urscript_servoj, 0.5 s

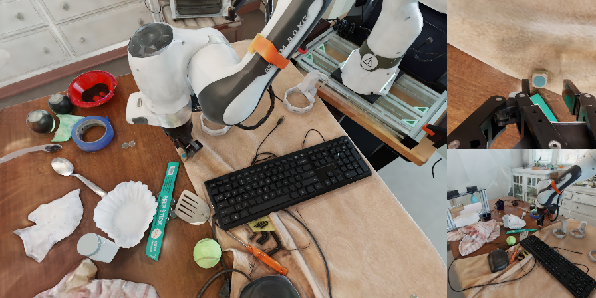R joints -7 36 -8 -100 6 136 -24, 641 -166 61, -1 0 -100, -9 100 0, 40. Camera 772 128 638, -32 -34 -88, -74 67 1
servoj([-0.1277, 0.6346, -0.1428, -1.7535, 0.1001, 2.3733, -0.4159])
rq_move(139)

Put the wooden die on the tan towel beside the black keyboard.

servoj([-0.1309, 0.6965, -0.1402, -1.7457, 0.1147, 2.4429, -0.3948])
